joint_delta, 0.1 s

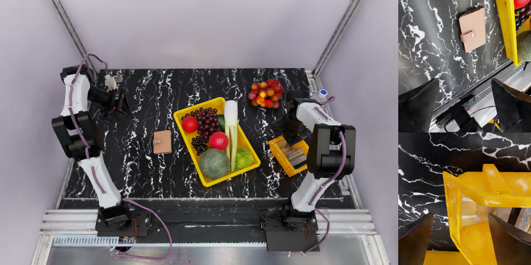R joints -3 103 69 -48 12 60, 331 -330 48, 12 -21 -97, -90 -44 -2, 74. L joints 16 121 113 -87 36 22, 366 321 160, 10 -58 -81, -11 -82 57, 72. Camera -172 14 963, 50 1 -86, 0 -100 -1

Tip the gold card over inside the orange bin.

R505517500505512509501 L500500500500500500499
